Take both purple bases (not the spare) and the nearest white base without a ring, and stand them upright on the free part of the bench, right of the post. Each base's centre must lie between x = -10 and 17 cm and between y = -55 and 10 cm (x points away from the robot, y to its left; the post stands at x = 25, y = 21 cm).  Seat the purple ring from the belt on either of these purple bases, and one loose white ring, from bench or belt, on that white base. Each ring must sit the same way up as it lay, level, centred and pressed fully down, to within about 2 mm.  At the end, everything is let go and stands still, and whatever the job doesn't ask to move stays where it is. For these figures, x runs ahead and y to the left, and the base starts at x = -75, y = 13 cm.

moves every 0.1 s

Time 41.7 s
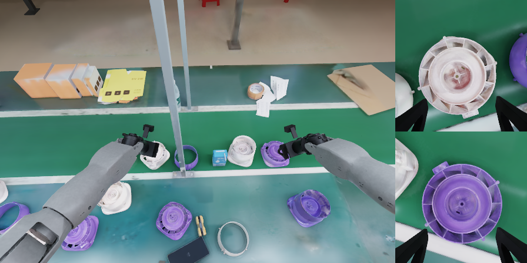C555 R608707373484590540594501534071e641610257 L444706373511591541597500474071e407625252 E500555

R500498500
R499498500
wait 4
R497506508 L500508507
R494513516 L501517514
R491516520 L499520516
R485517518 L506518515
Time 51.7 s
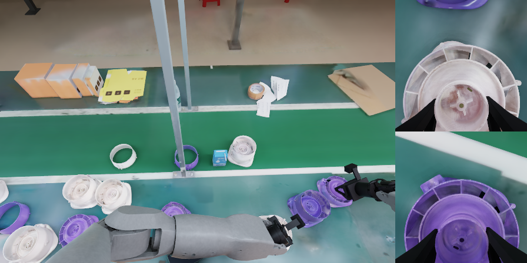C555 R664718330485590540594500535049e663595229 L581717283537591519543501410050e457635267 E500555

L505506493
L505503498
L504502499
L504503498e503504489
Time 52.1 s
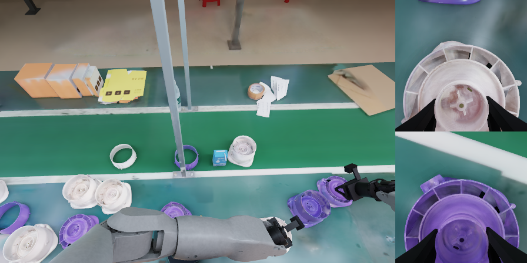C555 R664718330485590540594500535049e663595229 L582719283538591519543501410050e458635266 E500555

L504504498e503505487
L502504494
L501501494
L501499495
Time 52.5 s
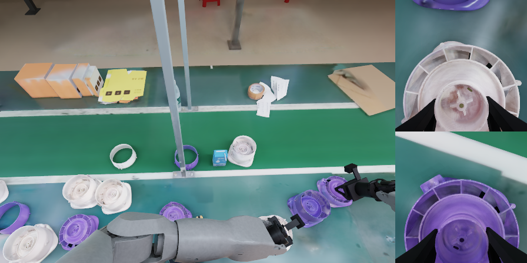C555 R664718330485590540594500535049e663595229 L583719285539590520543501410050e459637263 E500555

L502499495
L501499496
L501499496
L501499497
L501499497
L501499497
L500499498
L500499498
L500499498
L500499498
L500499498
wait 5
R500498500500501500521 L500498499499500500521
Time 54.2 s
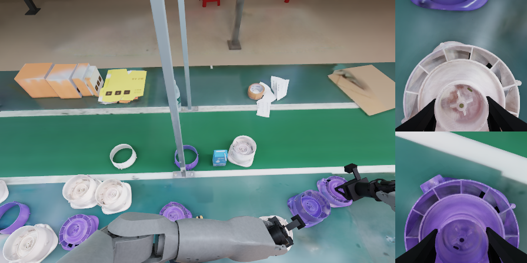C555 R664718330485590540594500535052e663595229 L583719284539590519543501410052e459637263 E500555

R500498500500501500521 L500499499499500500521
R499498500500500500515 L500498502500500500514
R500499499 L498497507
L498497507
